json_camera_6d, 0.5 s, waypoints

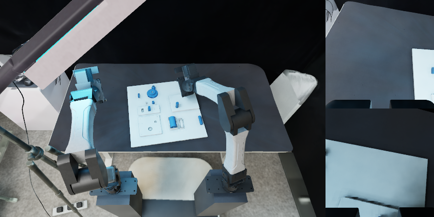R 113 -77 1080, -22 -7 97, 93 -30 19, 10. L -285 -37 887, -16 -19 97, 97 -19 12, 0. Camera 917, 0 -55 -84
{"right": {"position": [0.113, -0.077, 1.080], "rotation": [-0.275, -0.953, -0.130, 0.935, -0.297, 0.194], "gripper": 0.010}, "left": {"position": [-0.285, -0.037, 0.887], "rotation": [-0.163, -0.962, -0.220, 0.974, -0.193, 0.121], "gripper": 0.000}}

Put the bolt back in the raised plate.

{"right": {"position": [0.114, -0.068, 1.084], "rotation": [-0.277, -0.952, -0.127, 0.935, -0.298, 0.191], "gripper": 0.000}, "left": {"position": [-0.285, -0.037, 0.887], "rotation": [-0.163, -0.962, -0.219, 0.974, -0.193, 0.121], "gripper": 0.000}}
